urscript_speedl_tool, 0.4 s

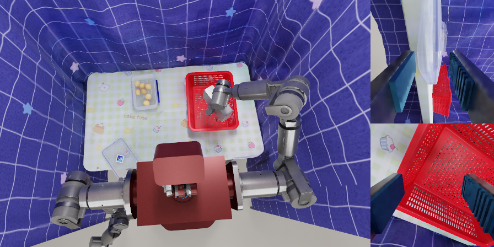R 126 1012 369, 0 100 0, -56 0 83, 58. L -354 1211 64, 12 3 99, 1 -100 3, 33. Camera 1224, -1 95 30, 100 1 0

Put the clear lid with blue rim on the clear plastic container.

speedl(in_tool([0.000, 0.000, 0.000, 0.00, 0.00, 0.00]), a=5) # right
rq_move(57) # right
speedl(in_tool([0.004, 0.000, 0.007, 0.00, 0.00, 0.00]), a=5) # left
rq_move(143) # left
